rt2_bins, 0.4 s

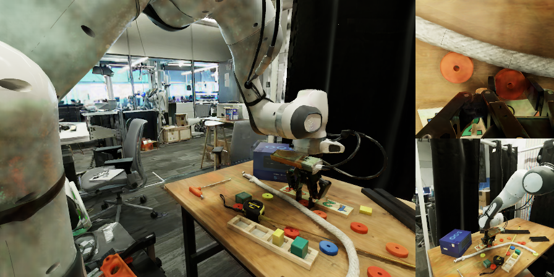R 652 -51 14, 0 0 -100, 16 99 0, 35. Camera 34 -300 355, 64 74 -21, 75 -66 -3

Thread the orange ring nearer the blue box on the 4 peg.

0 129 127 159 128 128 105 254
